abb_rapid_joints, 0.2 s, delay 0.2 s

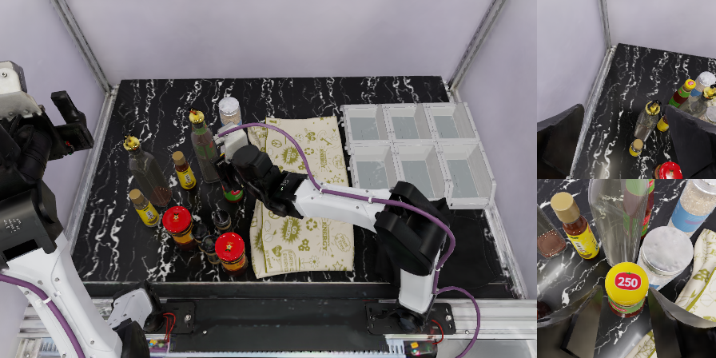R joints 57 107 75 7 16 6, 328 125 160, 71 58 -39, 64 -77 2, 49. L joints 25 57 100 -55 13 3, 230 380 463, 96 21 -20, 21 -98 1, 86. Camera -177 6 953, 51 2 -86, 0 -100 -2
T_ROB_R: MoveAbsJ [57.2,106.6,74.8,7.4,16.3,6.2], vmax, fine, tool0;
T_ROB_R: g_MoveTo 49.1;
T_ROB_L: MoveAbsJ [25.0,56.6,100.1,-55.4,13.3,2.7], vmax, fine, tool0;
T_ROB_L: g_MoveTo 86.4;

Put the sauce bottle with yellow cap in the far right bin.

T_ROB_R: MoveAbsJ [56.7,107.3,77.2,8.3,15.4,6.1], vmax, fine, tool0;
T_ROB_R: g_MoveTo 35.4;
